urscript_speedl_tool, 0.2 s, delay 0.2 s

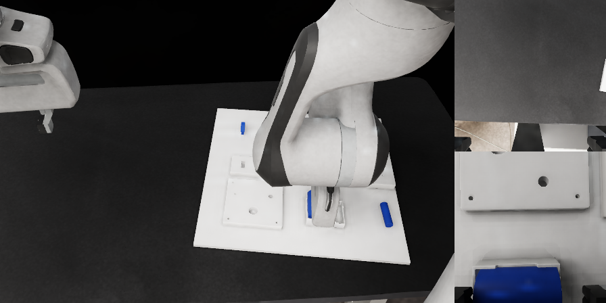R 168 664 539, -1 100 2, 11 -2 99, 74. L -282 394 433, 0 100 1, 99 0 11, 78. Camera 710, 0 71 70, 100 0 0

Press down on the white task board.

speedl(in_tool([-0.004, -0.012, -0.073, 0.00, 0.00, 0.00]), a=5) # right
rq_move(15) # right
speedl(in_tool([0.007, 0.071, 0.070, -0.04, 0.03, 0.39]), a=5) # left
rq_move(0) # left
